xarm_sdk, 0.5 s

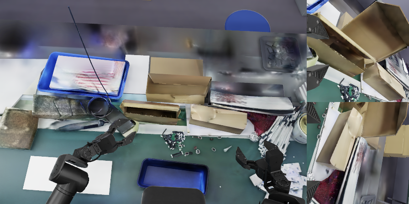R 377 -343 172, 79 21 -58, 28 -96 3, 108. L 433 155 130, 68 -57 -47, -73 -51 -45, 54. Camera 41 44 1284, 41 1 -91, 5 -100 1
right.set_servo_cartesian([376.6, -342.8, 172.1, 177.0, -54.5, 18.8])
right.set_gripper_position(850)
left.set_servo_cartesian([432.8, 154.8, 129.5, -136.4, -49.6, -91.2])
left.set_gripper_position(429)

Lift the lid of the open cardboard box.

left.set_servo_cartesian([451.0, 96.2, 123.6, -130.1, -44.0, -107.6])
left.set_gripper_position(300)
